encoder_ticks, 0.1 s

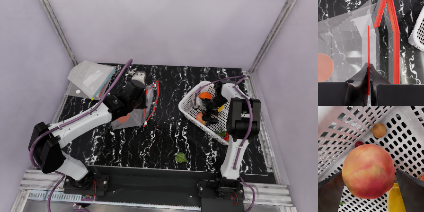R joints -1 118 85 -63 -29 -102, 366 -253 47, -9 49 -87, 98 18 0, 85. L joints -43 85 69 -24 -21 -27, 337 61 219, 78 -23 -58, -17 -97 16, 2. Camera -188 -42 967, 55 4 -83, 6 -100 0
2040,3391,3018,1327,1716,884,85,1563,3010,2837,1780,1811,1742,2

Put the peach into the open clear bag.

2048,3392,2998,1345,1715,895,82,1563,3010,2837,1780,1811,1742,0
